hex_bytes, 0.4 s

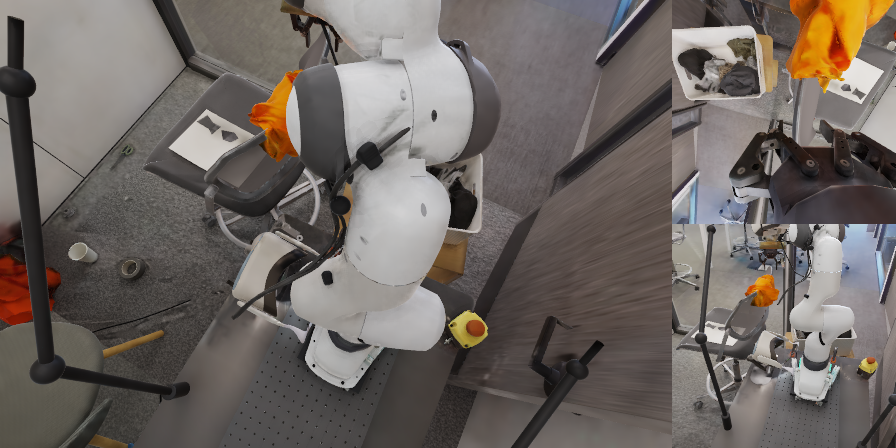R -34 634 705, -2 100 -1, -98 -2 19, 66. Camera 1165, 0 93 36, 100 0 0

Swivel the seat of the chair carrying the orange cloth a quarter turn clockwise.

7F681489A8008008003FD
